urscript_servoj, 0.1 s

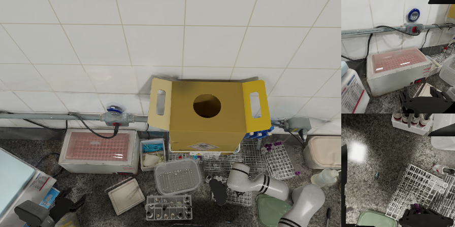R joints 63 69 -127 -104 -99 -102 140, 306 -231 87, 7 -19 -98, 94 34 0, 15. L joints 23 -80 18 103 74 107 -144, 228 425 238, 75 -29 -60, -34 -94 3, 62. Camera 71 39 1200, 48 3 -88, 4 -100 -1
servoj([1.1075, 1.2094, -2.2091, -1.8215, -1.7306, -1.7750, 2.4375]) # right
rq_move(192) # right
servoj([0.4057, -1.4030, 0.3084, 1.7900, 1.2918, 1.8730, -2.5119]) # left
rq_move(0) # left

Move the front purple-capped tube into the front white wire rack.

rq_move(244) # right
